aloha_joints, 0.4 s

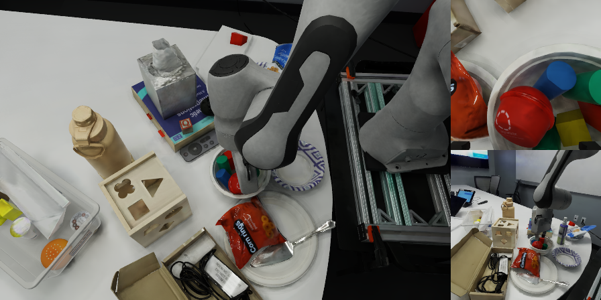R joints 0 15 16 -150 34 157 15, 381 127 107, -14 26 -96, 21 -94 -28, 74. Camera 410 420 777, 2 -45 -89, -100 -5 1
[0.006, 0.254, 0.275, -2.619, 0.590, 2.733, 0.269, 0.95]

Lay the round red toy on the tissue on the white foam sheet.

[0.005, 0.293, 0.271, -2.582, 0.625, 2.725, 0.241, 0.95]
